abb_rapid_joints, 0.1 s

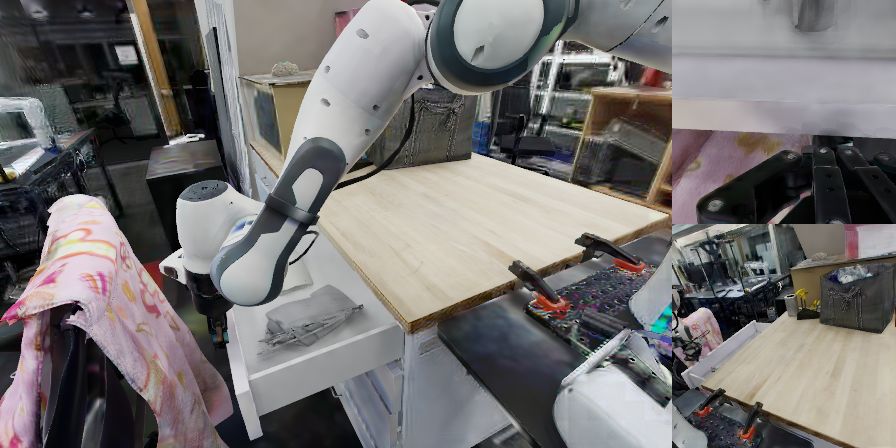R joints 49 69 8 -74 -17 154 -25, 423 625 116, 11 15 -98, -99 2 -11, 1. Camera -109 564 629, 81 -33 -48, -41 -91 -7
MoveAbsJ [49.0,68.6,8.4,-74.4,-16.7,153.6,-25.2], vmax, fine, tool0;
g_MoveTo 0.5;

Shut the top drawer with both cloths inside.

MoveAbsJ [48.9,63.0,5.3,-82.9,-18.3,150.1,-25.1], vmax, fine, tool0;
g_MoveTo 0.0;
